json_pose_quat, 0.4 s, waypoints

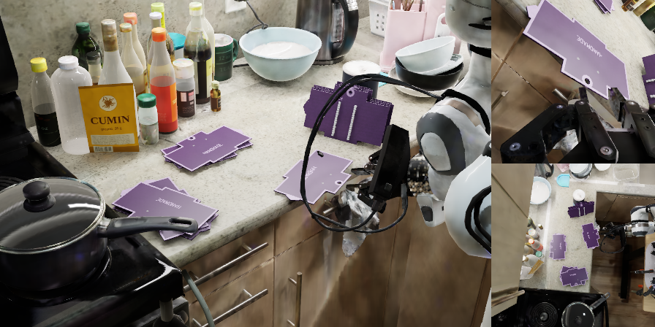R 489 -223 23, 88 5 -48, 38 -69 61, 31. Camera -243 638 764, 66 -52 -54, -62 -78 0
{"arm": {"position": [0.489, -0.223, 0.023], "rotation": [0.179, 0.787, 0.347, 0.477], "gripper": 0.031}}

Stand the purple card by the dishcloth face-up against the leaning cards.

{"arm": {"position": [0.483, -0.220, 0.014], "rotation": [0.318, 0.612, 0.467, 0.554], "gripper": 0.030}}
